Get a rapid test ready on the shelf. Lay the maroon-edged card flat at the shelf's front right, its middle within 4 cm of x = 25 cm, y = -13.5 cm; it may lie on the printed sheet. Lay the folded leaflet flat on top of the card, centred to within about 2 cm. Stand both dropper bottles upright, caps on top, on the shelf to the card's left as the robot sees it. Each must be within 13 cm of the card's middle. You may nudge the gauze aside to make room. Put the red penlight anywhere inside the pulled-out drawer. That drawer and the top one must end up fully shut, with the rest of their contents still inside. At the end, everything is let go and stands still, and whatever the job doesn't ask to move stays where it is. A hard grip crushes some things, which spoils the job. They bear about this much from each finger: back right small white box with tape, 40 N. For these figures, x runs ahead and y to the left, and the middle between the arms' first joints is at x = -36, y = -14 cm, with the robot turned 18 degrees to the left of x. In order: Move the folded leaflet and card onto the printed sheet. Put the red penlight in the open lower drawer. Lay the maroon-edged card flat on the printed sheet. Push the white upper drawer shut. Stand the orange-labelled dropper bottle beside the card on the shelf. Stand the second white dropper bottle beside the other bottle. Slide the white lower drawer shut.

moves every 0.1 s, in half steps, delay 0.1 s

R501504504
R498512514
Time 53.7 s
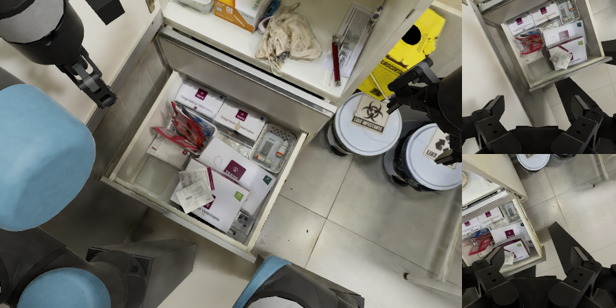C576 R565610284502600500563499422085 L449612305499600502564502423085

R495528533502502502500
R490548554
R481572576505504503500
R469598595505504505500
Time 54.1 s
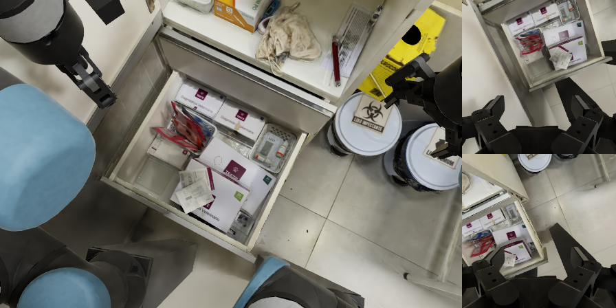C576 R565612288502600501562500422085 L449612305499600502564502423085

R453622612505504505500
R436646620505506507500
R415668623505506509500
R392688621506508511500
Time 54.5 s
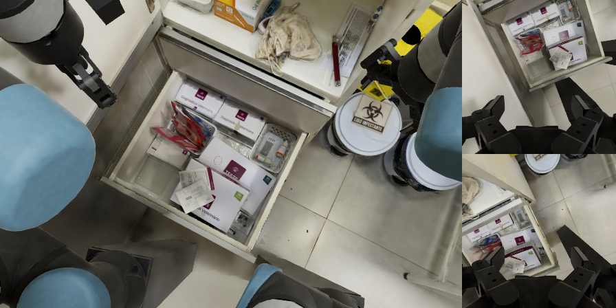C576 R561625301500600504561503421085 L449612305499600502564502423085

R368704610506508511500
R392662576503506510500
R374672563501506510500
R357684545502506512500
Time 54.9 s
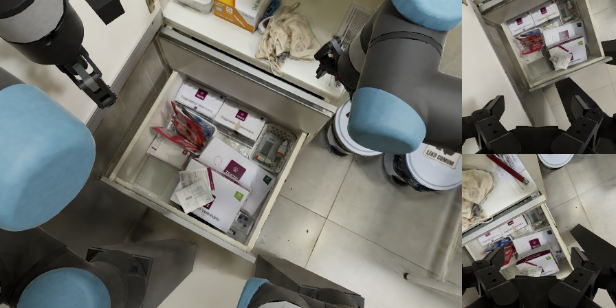C576 R548647315496600507558508419085 L449612305499600502564502423085

R332706528502506514500
R363668514499506510500
R348676494500506512500
R338682473498506512500
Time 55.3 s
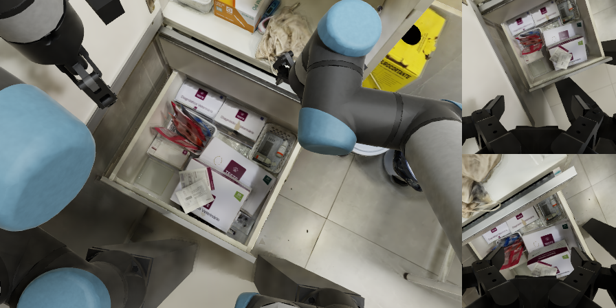C576 R531668321492599508556511418085 L449612305499600502564502423085

R323696449498506514500
R357656450497506510500
R354656428498506512500
R355654408496506513500
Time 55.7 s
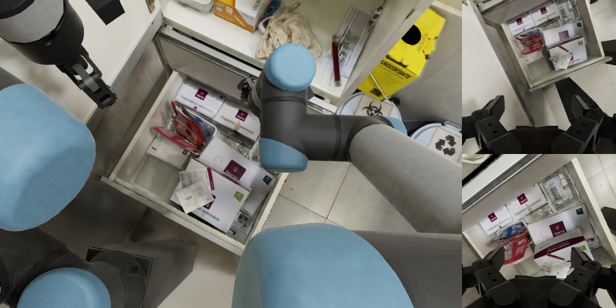C576 R512689318487599509553514416085 L449612305499600502564502423085

R350658384494506513500
R351656366494506513500
R362646352492506513500
R377630348492504513500
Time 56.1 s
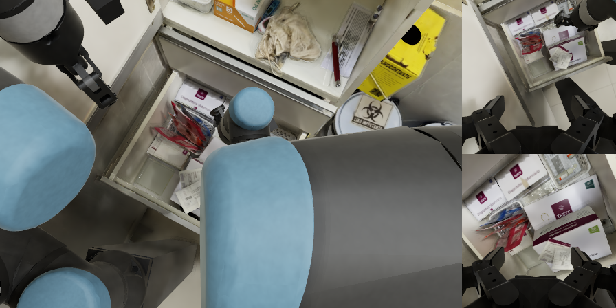C576 R494707307482598508550516415085 L449612305499600502564502423085

R396614349492504511500
R413594359493504509500
R431576374493504507500
R451558396495502507500
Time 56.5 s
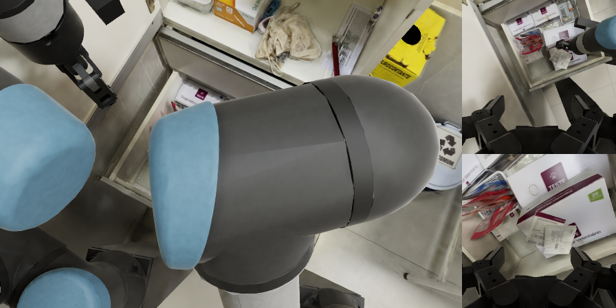C576 R481721290477597506548516414085 L449612305499600502564502423085

R467542422495502505500
R480526446
R489516465
R495510477
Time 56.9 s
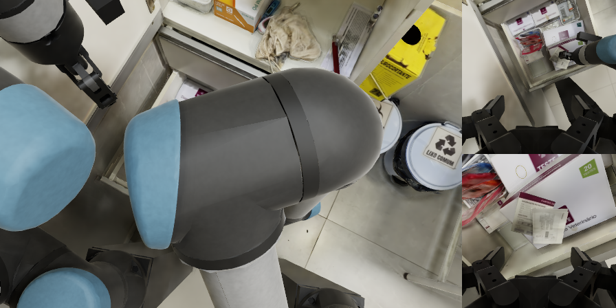C576 R476727281475597505546516413085 L449612305499600502564502423085

R498506484
R500504488
R501502490
R501502494
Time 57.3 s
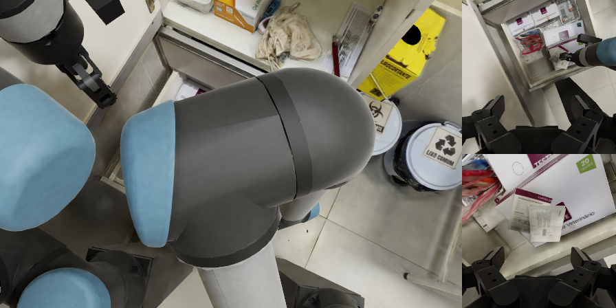C576 R475727279475597504546516413085 L449612305499600502564502423085

hold
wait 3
R499514504
R495552511
R494604515
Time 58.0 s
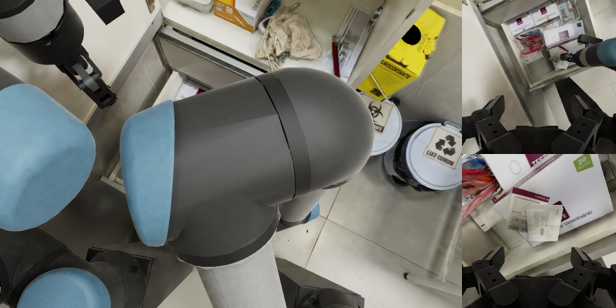C576 R475728278475597503546515413085 L449612305499600502564502423085

R494650513
R495672507
R498656500
R500614498
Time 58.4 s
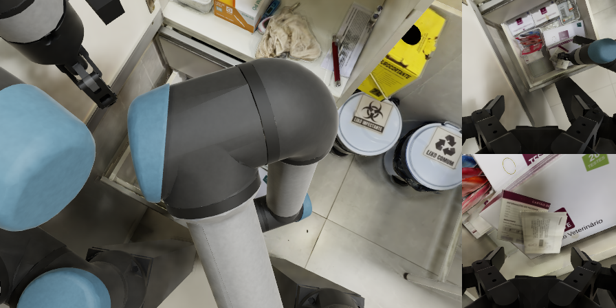C576 R475743279475597503546515413085 L449612305499600502564502423085

R500572498
R500538500
R498518502
R498506502
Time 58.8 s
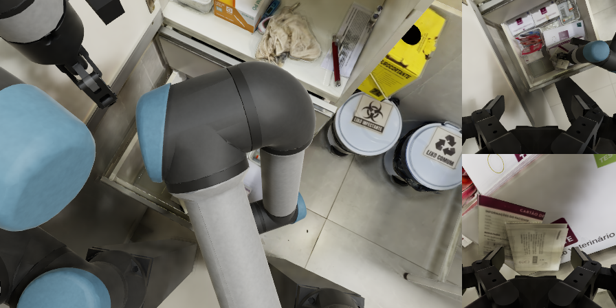C576 R475754279475597503546515413085 L449612305499600502564502423085

hold
R500494502
R500492502
R500492502
R500492502
R500494500
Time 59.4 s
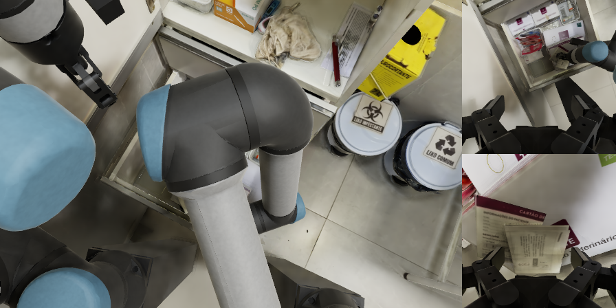C576 R474755279475597504546515413085 L449612305499600502564502423085

hold
hold
hold
hold
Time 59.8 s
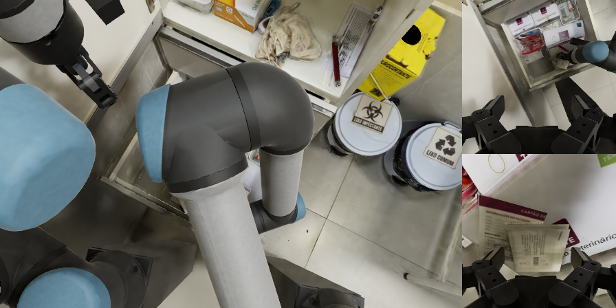C576 R474755279475597504546515413085 L449612305499600502564502423085

hold
R500504500
R502506502
R502506502
R502508502
R503508504500502500500
R503508504
R503508504
R503508504
R503508504
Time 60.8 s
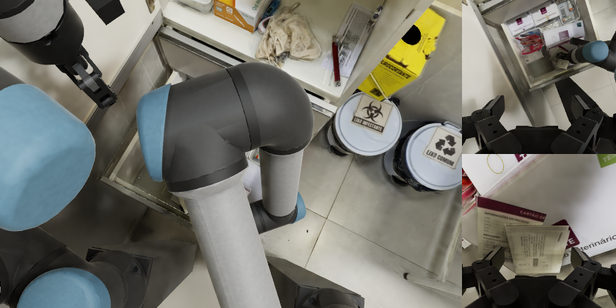C576 R475755279475597504546515412085 L449612305499600502564502423085

R503510504
R503510504
R503510504
R503510504
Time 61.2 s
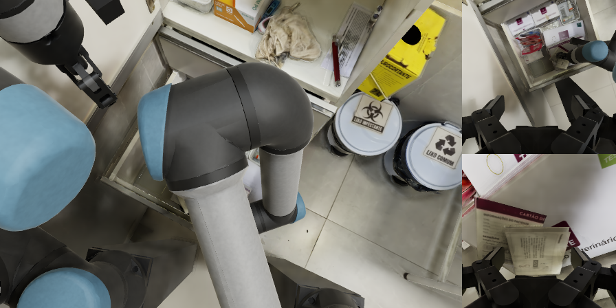C576 R475756279475597504546515412085 L449612305499600502564502423085

R503510504
R503510504
R503510504
R503510504
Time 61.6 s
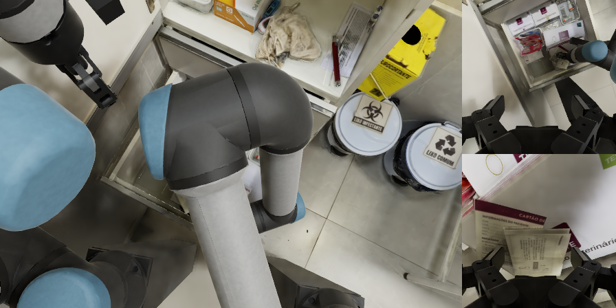C576 R475757280475597504545515412085 L449612305499600502564502423085

R503510504
R502510502
R502510502
R500500500
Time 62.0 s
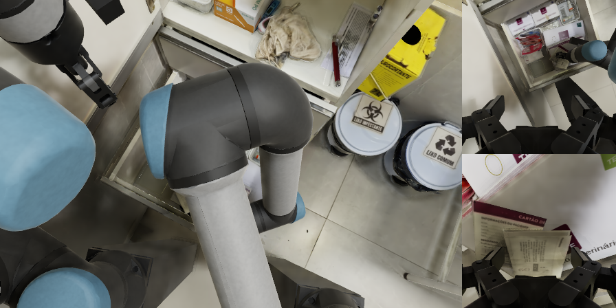C576 R475757280475597504545515412085 L449612305499600502564502423085

hold
hold
hold
R500494500500500500475
R502492500500500500475
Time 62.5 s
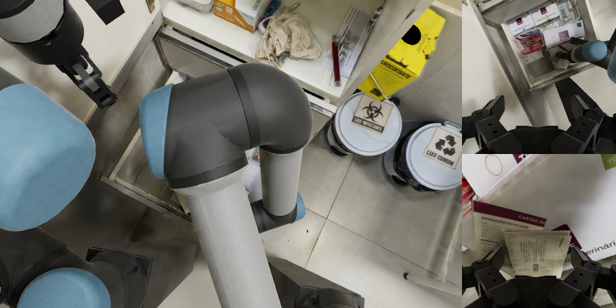C576 R475757280475597504545515412085 L449612305499600502564502423085

R502492500500500500475
R502492500
R503486506500500500484
R507478509500500500488
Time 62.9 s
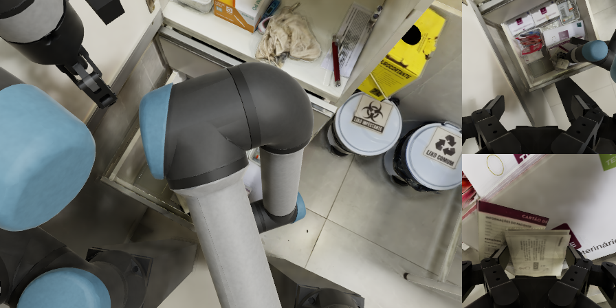C576 R475756280475597504545515412072 L449612305499600502564502423085

R514446516500500500488
R521414521500500500488
R519422518
R514440514
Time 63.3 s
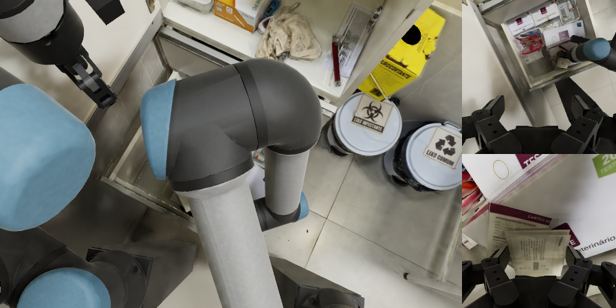C576 R476751281475597504545515412071 L449612305499600502564502423085

R509464509
R505482505
R503492504
R500496502
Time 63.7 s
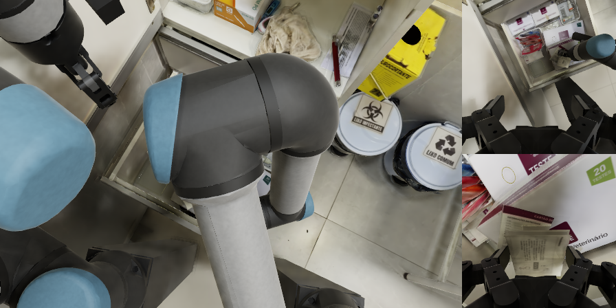C576 R478745282475597504545515412071 L449612305499600502564502423085

hold
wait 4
R533478501499514494490
R565452503498530488490
R598430504497542482490
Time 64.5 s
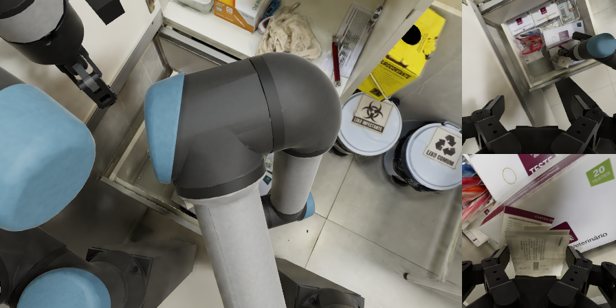C576 R479744283476597504544515412071 L449612305499600502564502423085

R618414503497552478490
R630406504497556476490
R634402503496560474490
R636400503496560474490
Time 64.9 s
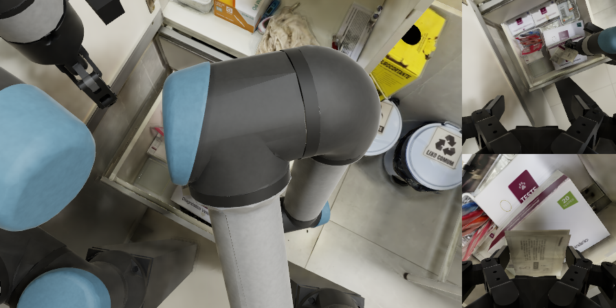C576 R492735283485599507527511404071 L449612305499600502564502423085

R638400502496560474490
R638400502494560475490
R638398502494560475490
R637398500494562475490
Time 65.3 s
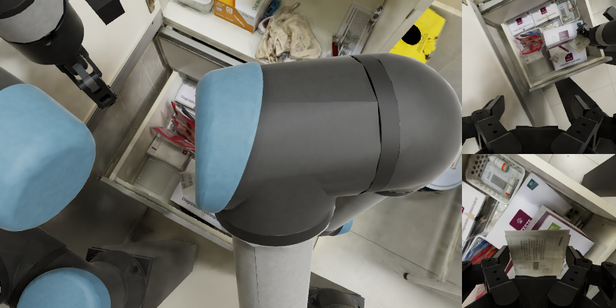C576 R508722284497600507504508400071 L449612305499600502564502423085

R637398500496562474490
R639398500496562474490
R639398500496560474490
R639398500496560474490
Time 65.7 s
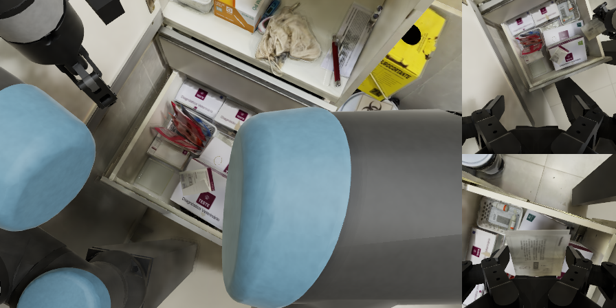C576 R524710285509599505479506403071 L449612305499600502564502423085

R637398500496560474490
R637398500494560473490
R638398502496562472490
R638396502496562472490
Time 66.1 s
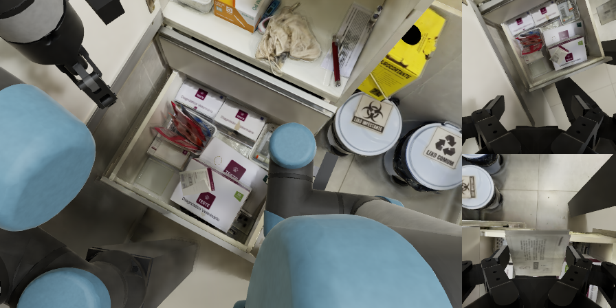C576 R541698285520598499456508411071 L449612305499600502564502423085

R638396502496562474490
R638396502496560474490
R638394504496560474490
R638394504496560474490
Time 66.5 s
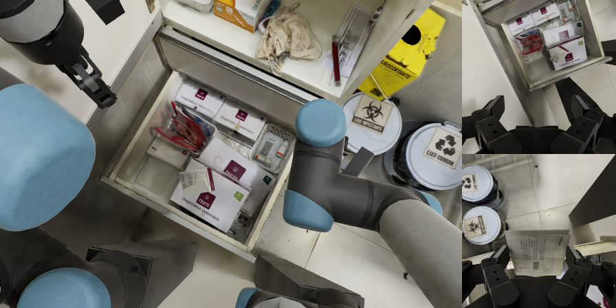C576 R557686285529595491436512424071 L449612305499600502564502423085

R638394504496560474490
R638394504496560474490
R636394505496560474490
R636394505496560472490
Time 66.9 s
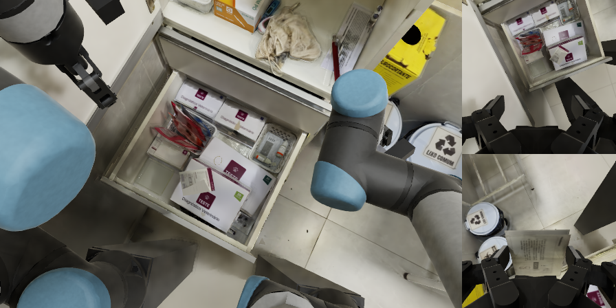C576 R573674285535592481421519442071 L449612305499600502564502423085

R636392503496560472490
R606418503497546478490
R573442502498532486490
R543466502499518492490
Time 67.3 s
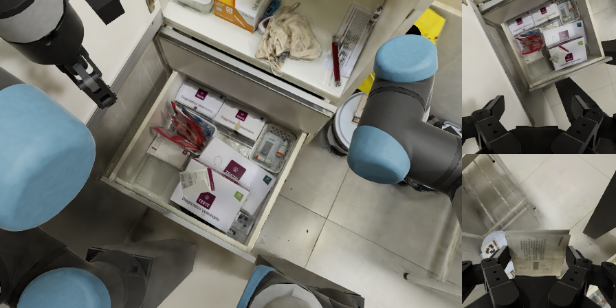C576 R588662285539587470411526462071 L449612305499600502564502423085

R523480503499510496490
R512490502
R507494503
R504496501
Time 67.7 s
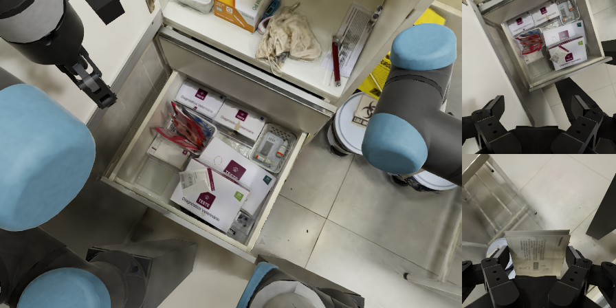C576 R592659285539586468410528467071 L449612305499600502564502423085

hold
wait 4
L505502505
L519504520502496498500
L542510542506490497500
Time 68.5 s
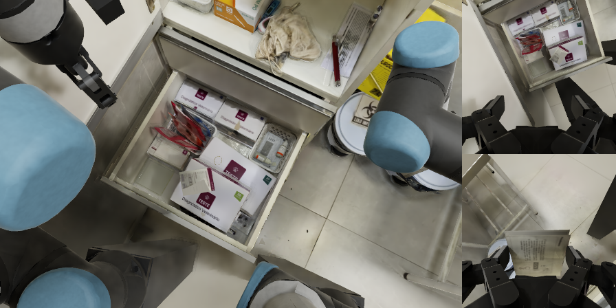C576 R593659286539586467410529468071 L449612305499600502564502423085

L571518571509482493500
L603528598513476490500
L635540622516468488500
L665552638518462483500
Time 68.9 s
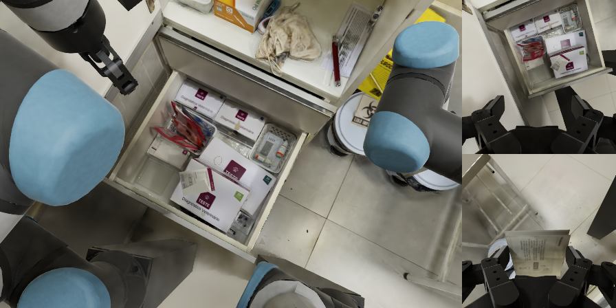C576 R593659286539586468410529467071 L456614312501600505569503428085

L691566650519458479500
L716580653519454475500
L672566617515464480500
L684578613513462476500
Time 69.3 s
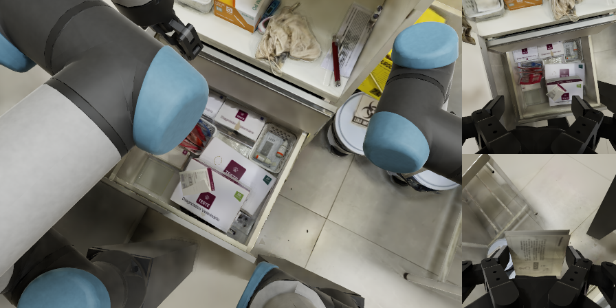C576 R593659285539586467410529467071 L478622329507599513580502441085

L697590607512460472500
L721610606512454468500
L679590581510464472500
L690602572508462471500
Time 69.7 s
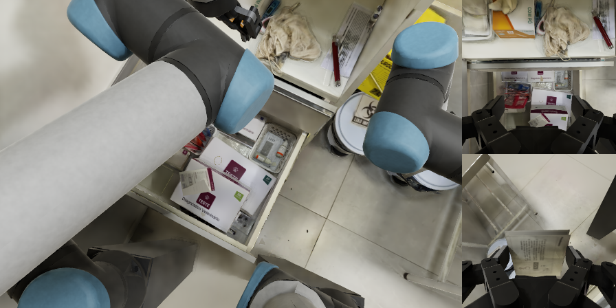C576 R593659285539586467410528467071 L500633343515597520589496455085

L695612561508460469500
L707626551505458463500
L712638540504456461500
L706640527502458459500
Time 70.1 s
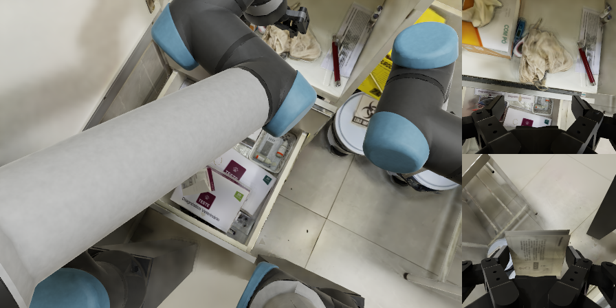C576 R593659285539586467410528467071 L523646350523594526594485470085

L688638513499460462500
L666626502497464464500
L639612494497470468500
L610590490496476474500
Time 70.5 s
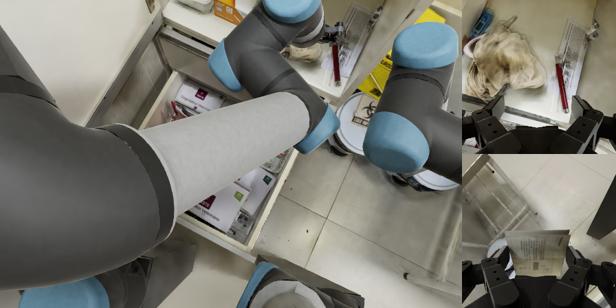C576 R593659285539586467410528467071 L546663353533589531594470486085

L579566491497484480500
L552542495498490486500
L530522498499494492500
L518510499
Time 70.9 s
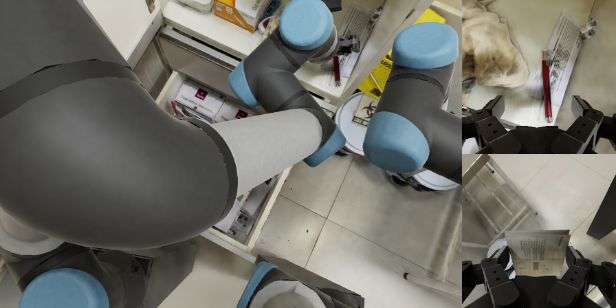C576 R592659285539586467410528467071 L556672352538587533592462494085

L510504501
L508502501
L506500501
L506500501
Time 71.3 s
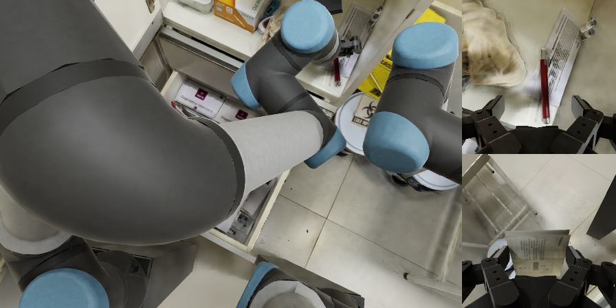C576 R592659285539586467410528467071 L557673352539586533592460496085

L504498499
hold
hold
hold
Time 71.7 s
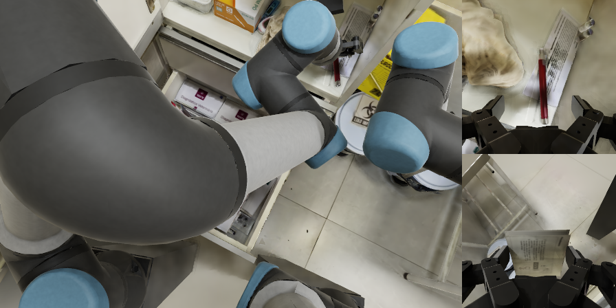C576 R592659285539586467410528467071 L558673352539586533592460495085

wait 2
L503506504498500502460
L509510507494500503460
L513516508491502505460
L516522510489502506490
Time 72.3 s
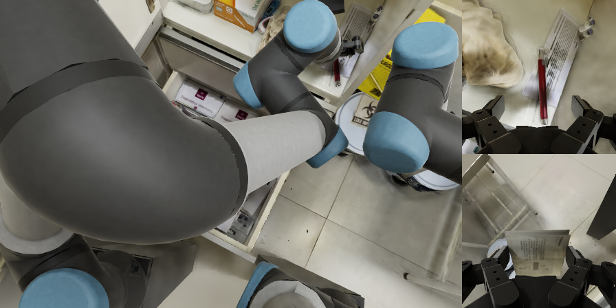C576 R592659285539586467410528467071 L559673352539586532592461496081

L516524512487502508460
L514522512489500506460
L514524512487500506475
L514524512487500506477
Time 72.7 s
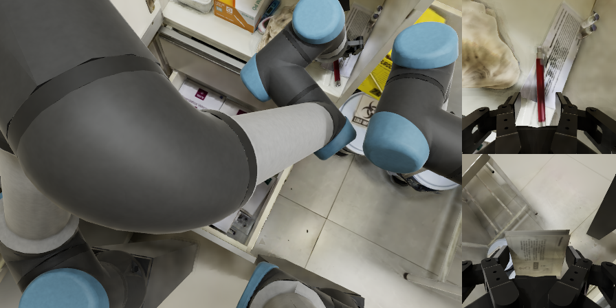C576 R592659285539586467410528467071 L561676353537589528593463497043

L514526514487500508481
L516526514487500508492
L516526514487500508500
L514524512487500506500
